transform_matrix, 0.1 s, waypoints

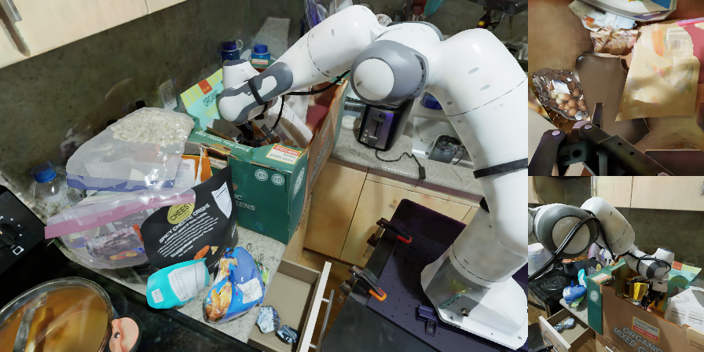R 702 -72 72, -7 3 -100, 99 -12 -8, 86. Camera 184 535 727, 43 -60 -68, -81 -58 0
matrix: 0.124 0.990 -0.073 0.702 0.992 -0.122 0.028 -0.072 0.019 -0.076 -0.997 0.072; gripper: 0.086

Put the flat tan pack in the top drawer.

matrix: 0.109 0.988 -0.108 0.698 0.994 -0.106 0.030 -0.077 0.018 -0.110 -0.994 0.052; gripper: 0.088
